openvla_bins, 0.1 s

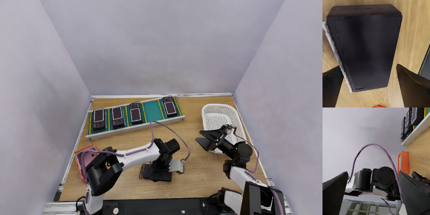R 192 136 726, -74 -59 33, -5 54 84, 85. L -22 352 812, 11 75 65, -9 66 -75, 86. Camera 887, -1 -62 -78

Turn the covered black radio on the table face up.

128 128 128 128 128 128 255 128 129 130 137 129 127 255
